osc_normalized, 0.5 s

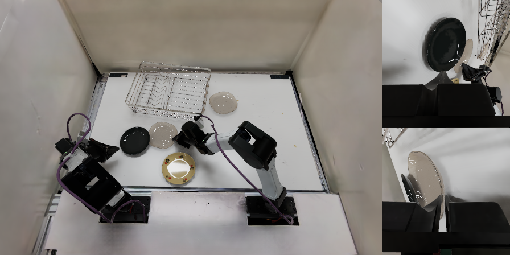R 317 109 16, 59 53 -61, -20 -64 -74, 5. L 232 373 82, 71 -30 -64, 51 -40 76, 0. Camera -172 21 943, 51 1 -86, 0 -100 -1

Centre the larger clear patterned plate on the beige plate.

[-0.043, -0.135, 0.093, 0.002, 0.001, 0.002, 1.00, 0.000, 0.000, 0.000, 0.000, 0.000, 0.000, 1.00]
